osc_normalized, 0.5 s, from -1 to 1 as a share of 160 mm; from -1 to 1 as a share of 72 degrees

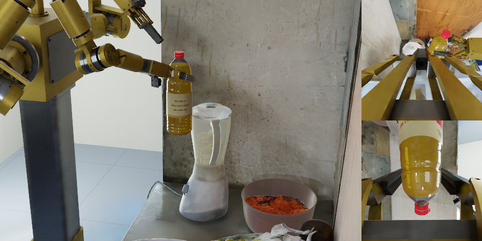R 446 -10 560, 33 86 -38, -94 35 0, 74. L 342 85 660, 70 -16 -70, -7 -99 15, 0. Camera 857 -1698 1060, -22 91 -35, 97 24 0

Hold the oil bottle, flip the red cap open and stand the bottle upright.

[0.000, 0.000, 0.000, 0.000, 0.000, 0.000, 0.28, 0.221, -0.462, -0.126, 0.098, -0.034, -0.261, 1.00]
